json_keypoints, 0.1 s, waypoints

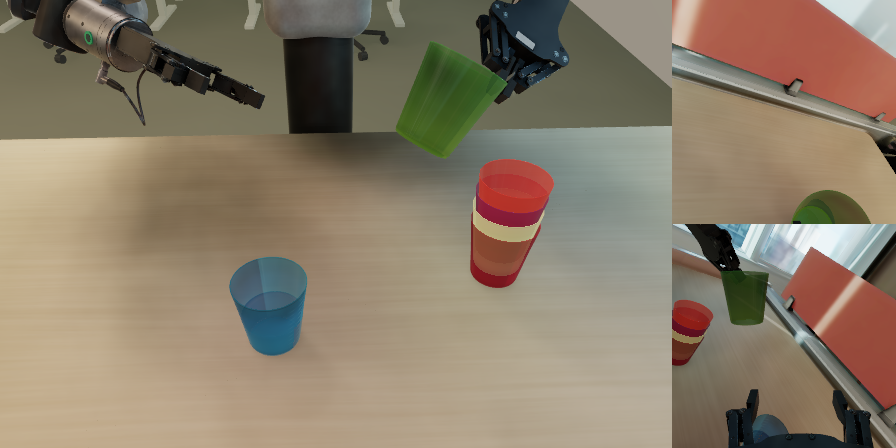R 477 -87 244, 64 76 -13, 71 -50 50, 70. L 511 163 256, 75 -48 -46, -19 -82 54, 3. Camera 941 3 437, -79 2 -61, 3 100 -1
{"right": {"points": [400.3, -178.4, 259.8, 444.8, -64.4, 221.4, 508.6, -110.1, 266.3]}, "left": {"points": [421.2, 219.9, 311.1, 508.9, 153.1, 262.2, 513.3, 172.1, 249.7]}}

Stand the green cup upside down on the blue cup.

{"right": {"points": [428.3, -155.6, 271.7, 461.1, -39.0, 229.6, 526.1, -73.3, 282.2]}, "left": {"points": [420.5, 193.5, 300.2, 511.8, 124.1, 263.6, 515.9, 139.0, 251.0]}}
